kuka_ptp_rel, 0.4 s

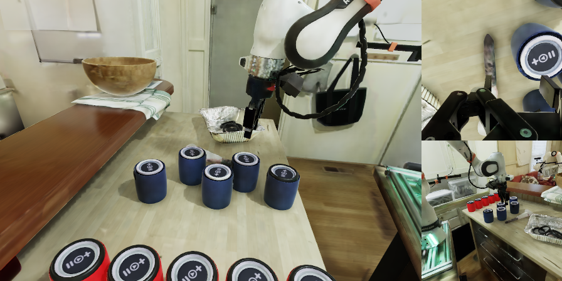R joints -6 6 8 -135 -5 146 3, 532 15 162, 9 -3 -100, -4 100 -4, 57. Camera 372 624 440, 38 -80 -45, -89 -45 4

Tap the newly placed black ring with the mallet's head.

PTP_REL {A1 -0.66, A2 7.76, A3 -0.30, A4 11.93, A5 -0.06, A6 -5.95, A7 -2.69}
GRIP(56.1)
